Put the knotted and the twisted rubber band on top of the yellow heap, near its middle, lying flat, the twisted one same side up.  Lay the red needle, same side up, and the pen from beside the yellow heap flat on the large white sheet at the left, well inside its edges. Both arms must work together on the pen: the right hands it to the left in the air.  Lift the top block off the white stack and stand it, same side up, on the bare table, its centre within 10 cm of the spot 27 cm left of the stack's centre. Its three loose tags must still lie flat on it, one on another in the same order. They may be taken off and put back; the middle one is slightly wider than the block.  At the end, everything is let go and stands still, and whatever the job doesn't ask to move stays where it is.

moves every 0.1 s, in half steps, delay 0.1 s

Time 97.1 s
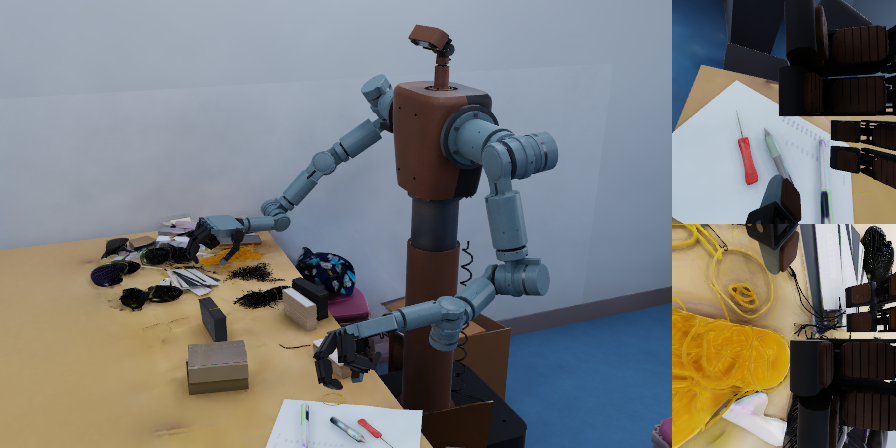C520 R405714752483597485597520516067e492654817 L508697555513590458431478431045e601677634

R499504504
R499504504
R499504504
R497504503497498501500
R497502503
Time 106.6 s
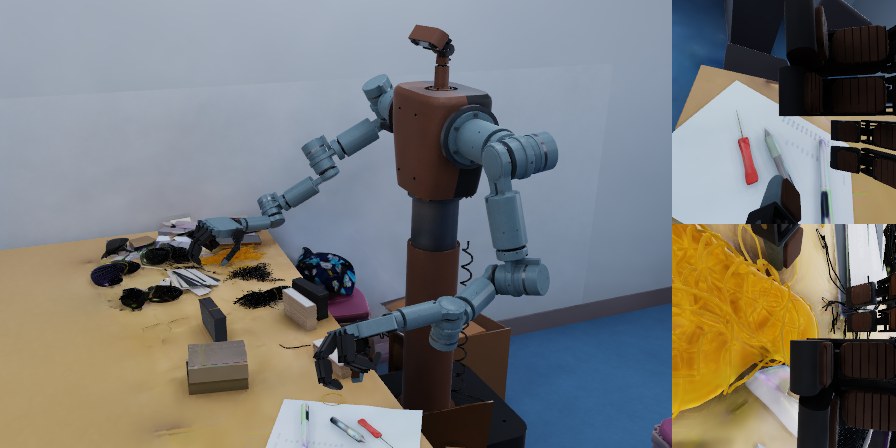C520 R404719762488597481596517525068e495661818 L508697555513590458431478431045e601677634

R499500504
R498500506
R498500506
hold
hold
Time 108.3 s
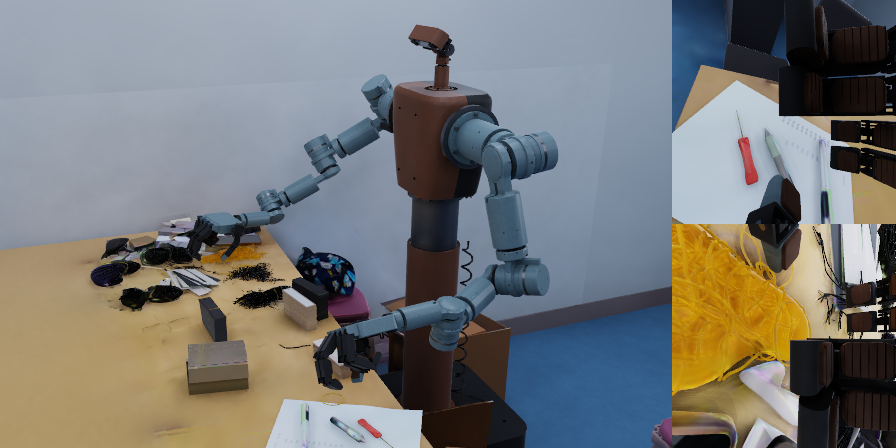C520 R404716765487598482595517525068e496663831 L508697555513590458431478431046e601677634

hold
R501498496504506501516
R503494492508512501516
R507496492507514498523
R506500496507516498517
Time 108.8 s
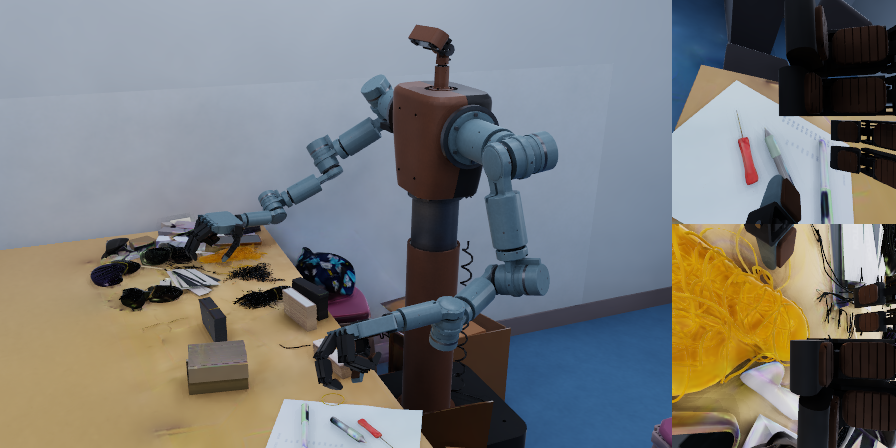C520 R404716764485598488597516519091e499664833 L508697555513590458431478431046e601677634

R505502498505510498507
R503496497
R500498500
hold
hold
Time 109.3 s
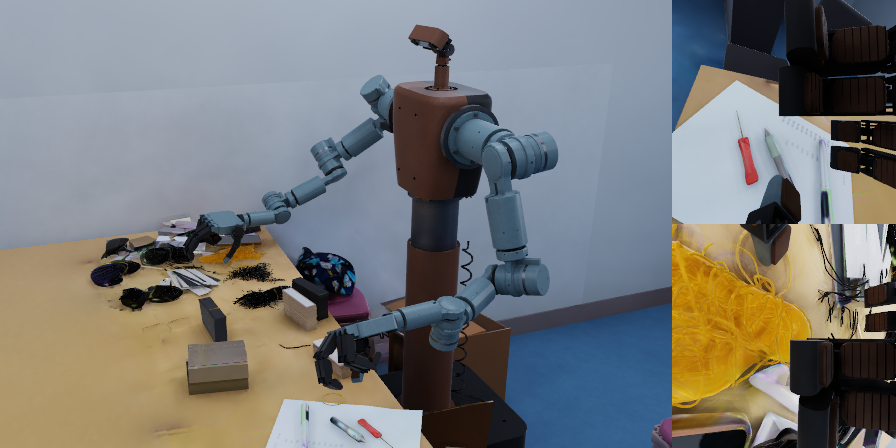C520 R404716764486599491598515514097e501666834 L508697555513590458431478431046e601677634

R501502498
R500504500
R499506502
R501506498
R501504498
R501504498
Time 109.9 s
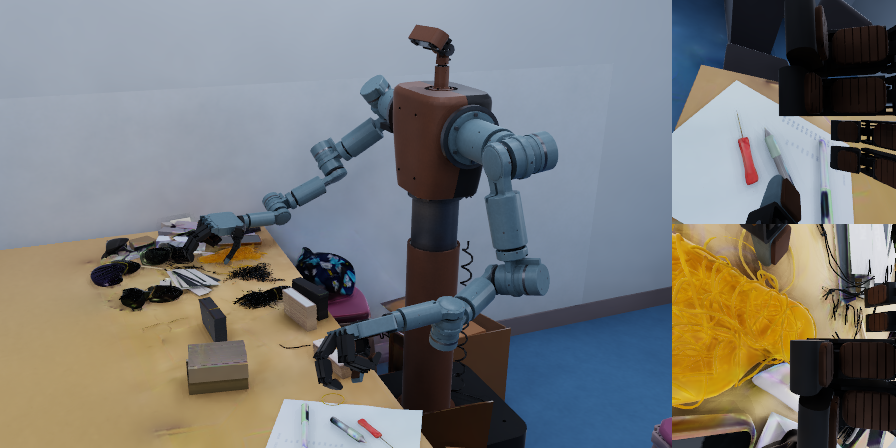C520 R404717765486599491598515514097e501666833 L508697555513590458431478431046e601677634

R500504500
R500506500
R501506498
R501504498
hold
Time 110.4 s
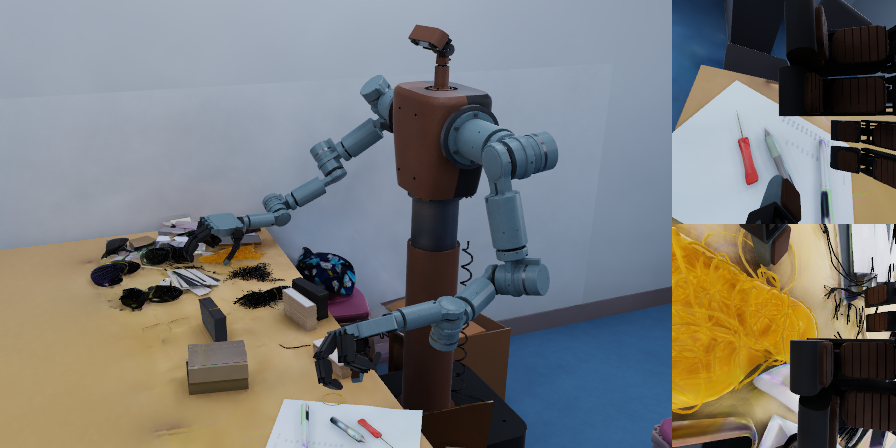C520 R404718765486599491598515513097e502666833 L508697555513590458431478431046e601677634

hold
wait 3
R513500500
R523500500499498502500
R517502500
R514502503
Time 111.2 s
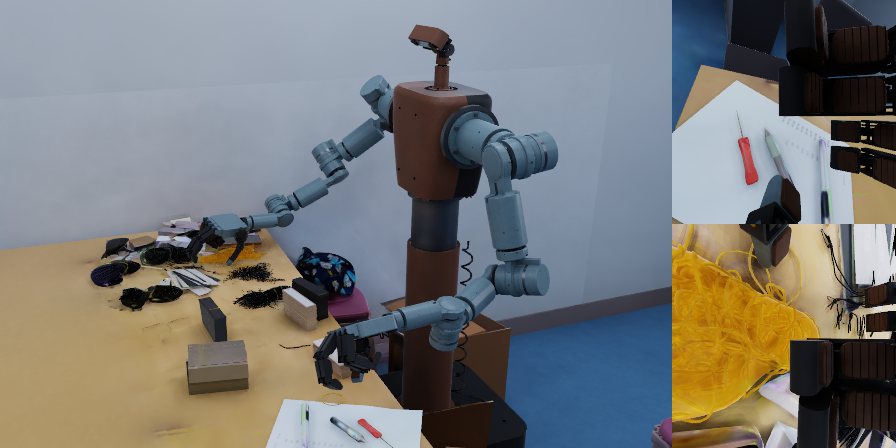C520 R407718764485598490598516515095e504668834 L508697555513590458431478431046e601677634

R520502503
R518502502
R518502504
R515500505
R515502505
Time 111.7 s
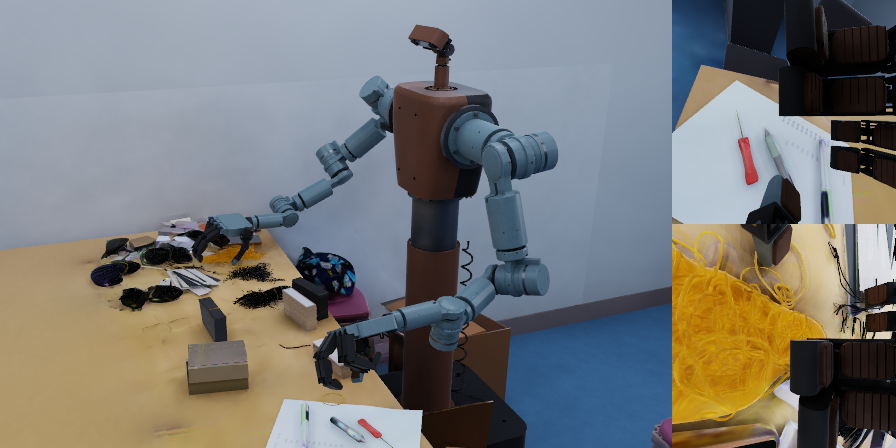C520 R411718765485598490598516515096e507669837 L508697555513590458431478431046e601677634

R513502505
R511500504
R511500506
R509502505
R509502505
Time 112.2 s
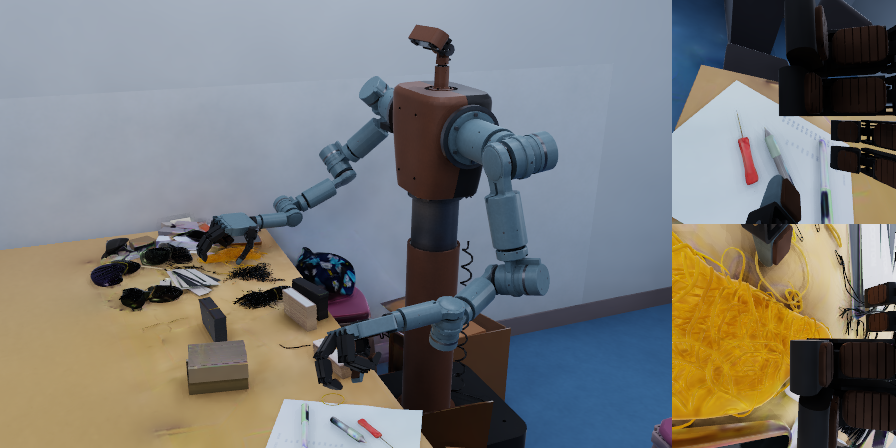C520 R414718766485598490598516515096e510670840 L508697555513590458431478431046e601677634

R508502503
R508502503
R506500502
R506500502
R505500504
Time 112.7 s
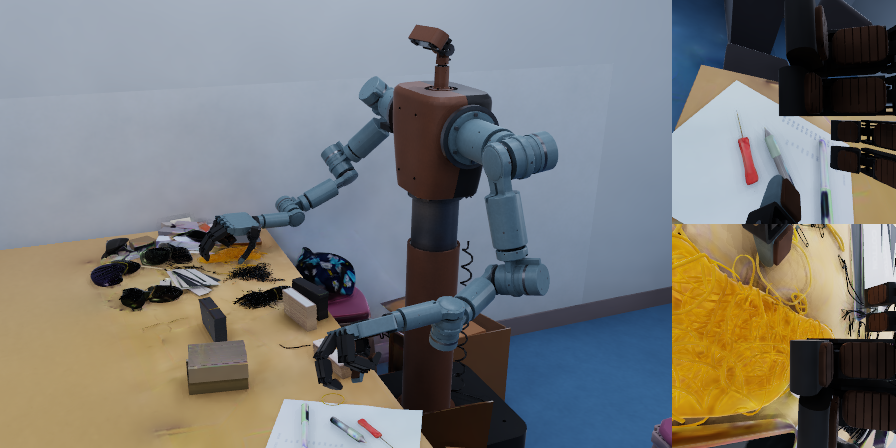C520 R416718766485598490598516515096e511671841 L508697555513590458431478431046e601677634

R505502504
R504502501
R504500501
R504500501
R506502502
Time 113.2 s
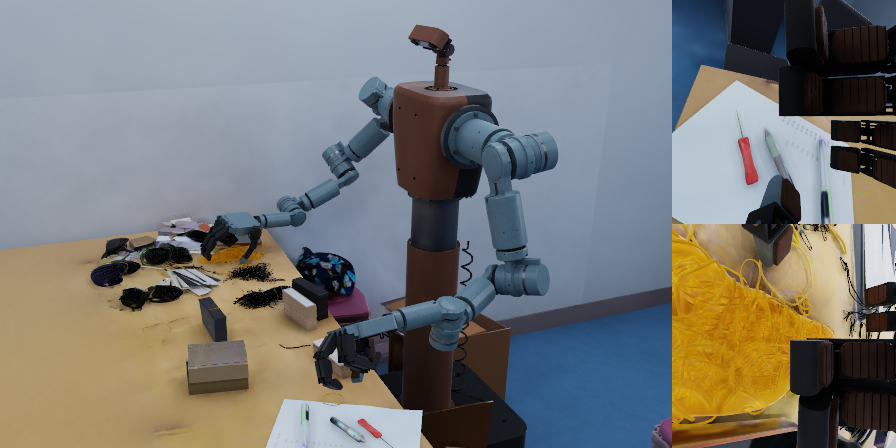C520 R417718767485598490598516515096e512671842 L508697555513590458431478431046e601677634

R505502504
R505500504
R504500501
R504502501
R504500501
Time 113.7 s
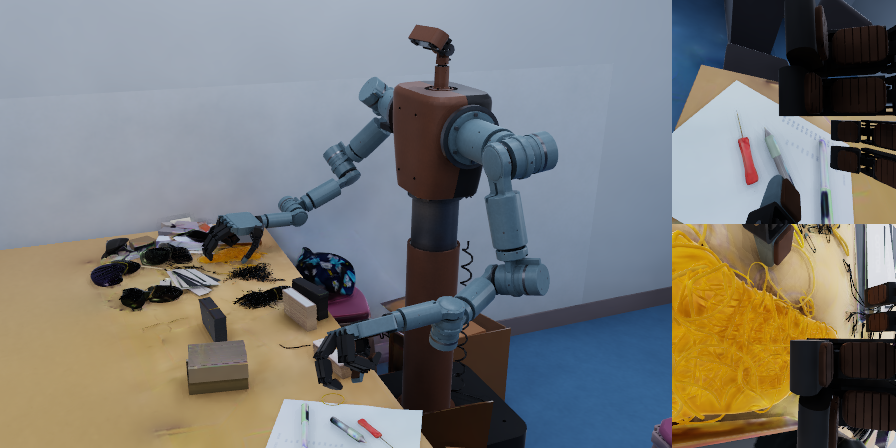C520 R418718767485598490598516515095e513671843 L508697555513590458431478431046e601677634

R504500501
hold
hold
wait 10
R501494498
R501488496500498500500
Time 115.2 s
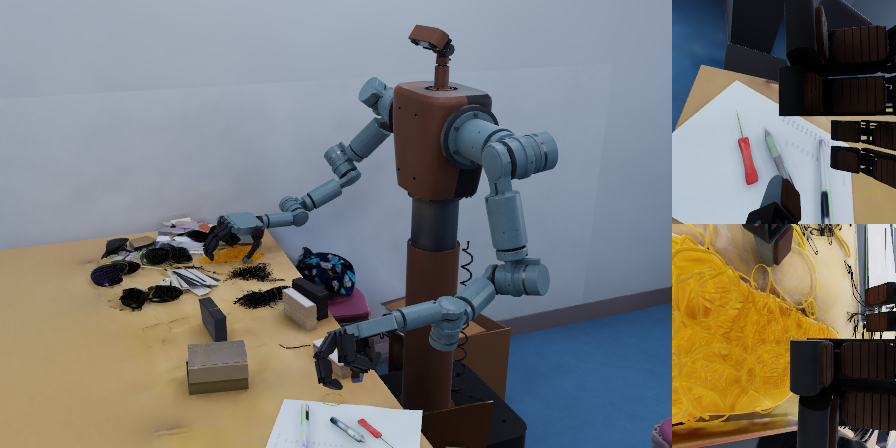C520 R419718767485598490598516515096e514671843 L508697555513590458431478431046e601677634

R503490491
R504496482
R488490491500502494522
R471482504502504490522
R472484507502502494530
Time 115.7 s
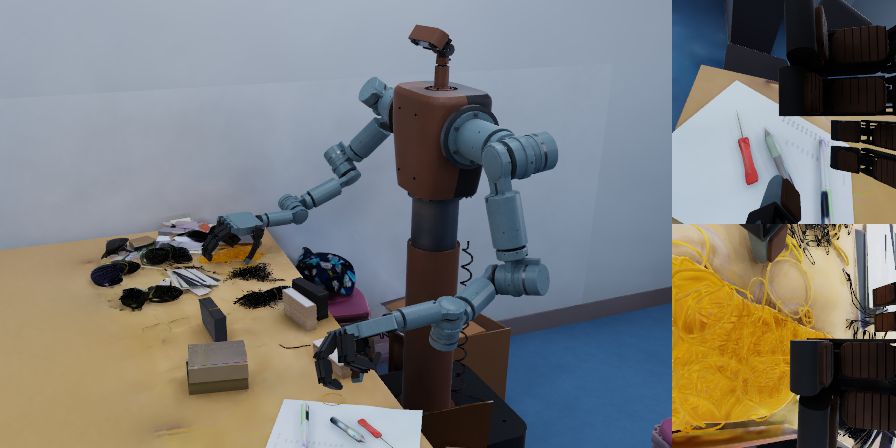C520 R418716766490599492598512515117e513671843 L508697555513590458431478431046e601677634

R484494503501500496522
R489498502501502496510
R489498500
R491498501501500498500
R491498501501500496500
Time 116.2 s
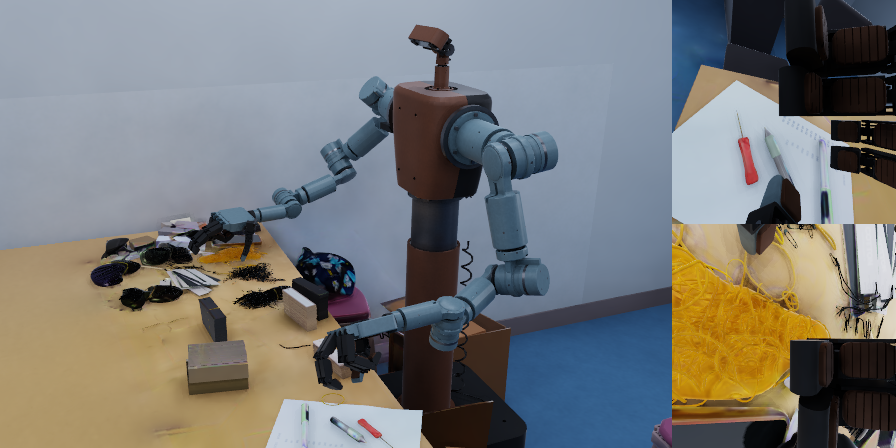C520 R414714766492599492599509514137e509669843 L508697555513590458431478431046e601677634

R493500502
R493498502
R494498500503500499500
R494500500
R494500500
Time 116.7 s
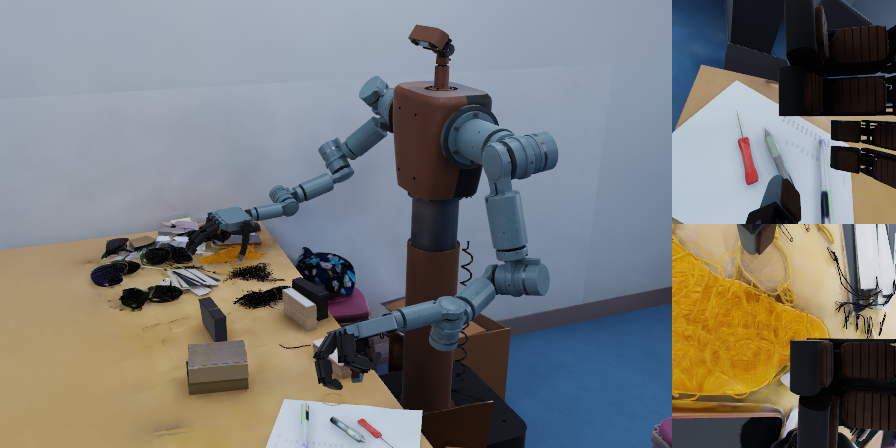C520 R412714766494600494599507513137e507668843 L508697555513590458431478431046e601677634

R496498501
R496500501501500498506
R496502501499500496506
R496502501
R496502501
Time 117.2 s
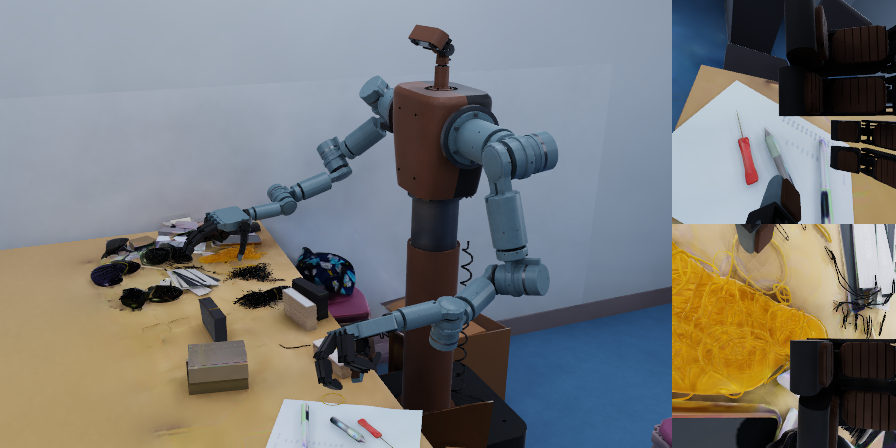C520 R411714767496600494599505514141e506667843 L508697555513590458431478431046e601677634

R496502499501500498500
R496502501
R496502501501500498500
hold
hold
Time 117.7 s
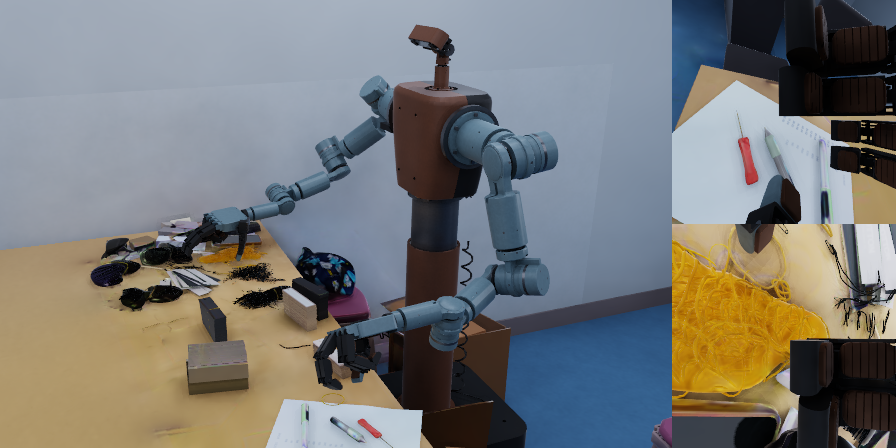C520 R410715767497600494599503514142e504667843 L508697555513590458431478431046e601677634

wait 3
R498502499
R498504499
R500506500
R500504500
R500506500
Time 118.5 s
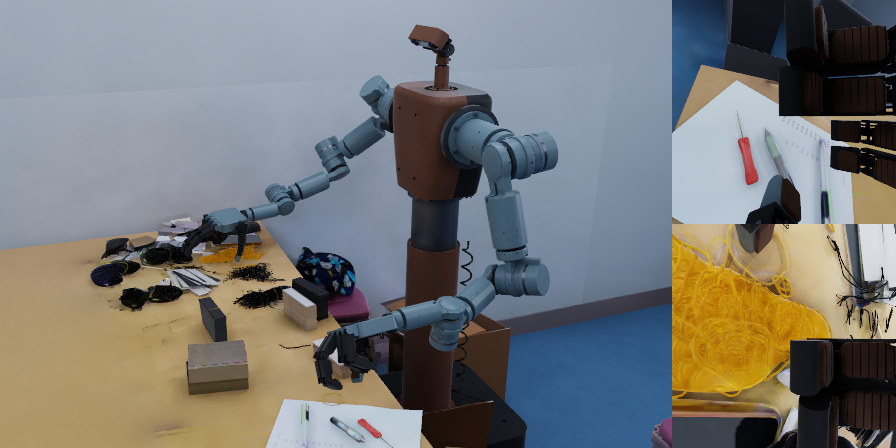C520 R410716767498600494599503513142e504667842 L508697555513590458431478431046e601677634

R501506498
R501504498
R500504500
R500506500
R500506500
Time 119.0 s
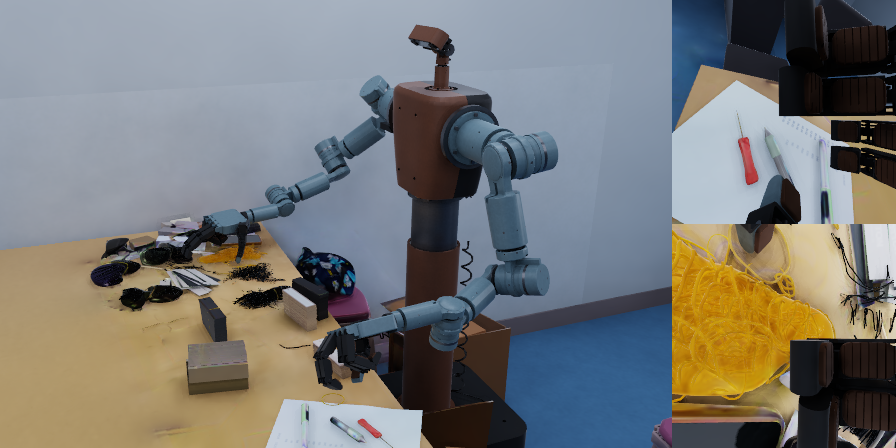C520 R410717767498600494599503513142e504667842 L508697555513590458431478431046e601677634

R501504498
R501504498
R500504500
R500504500
R500506500
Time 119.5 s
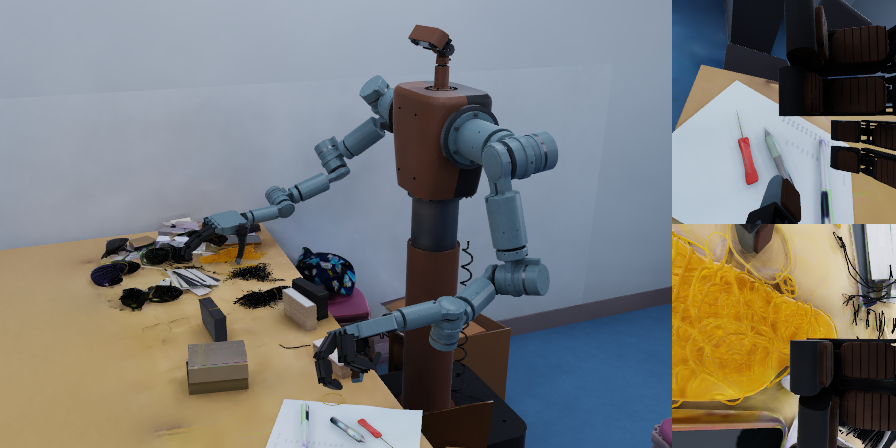C520 R410718767498600493599503513142e504667841 L508697555513590458431478431046e601677634

R500500500
R500500500
hold
hold
hold
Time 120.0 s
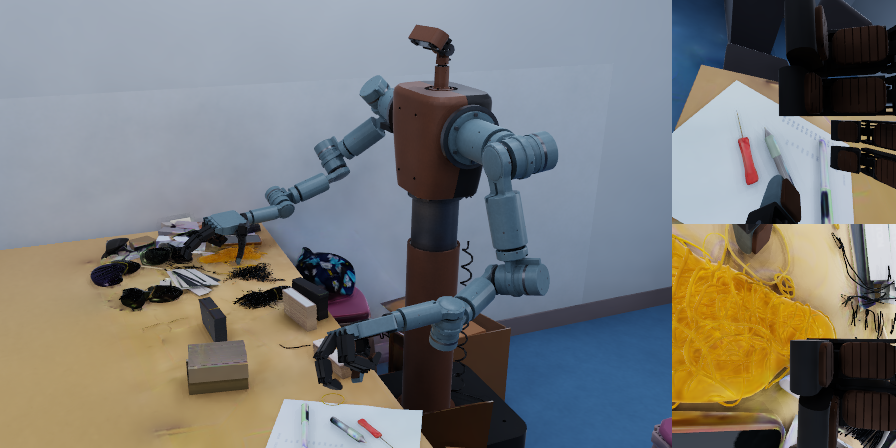C520 R410718767498600493599503513142e505667841 L508697555513590458431478431046e601677634

hold
R511500504
R523502508
R528504512
R528502512
R524502509
